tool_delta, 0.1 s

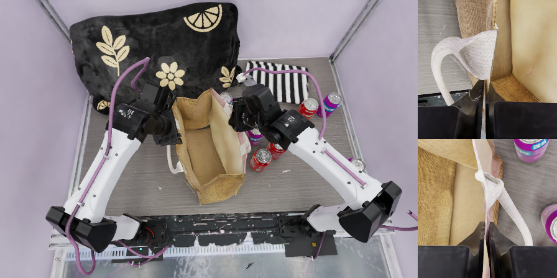R 66 686 335, -45 69 57, 89 30 34, 3. L -107 685 267, 27 92 30, 92 -33 19, 3. Camera 910, -1 93 37, 100 2 0

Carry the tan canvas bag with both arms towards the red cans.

R504493509509507494497 L474495510498491486497
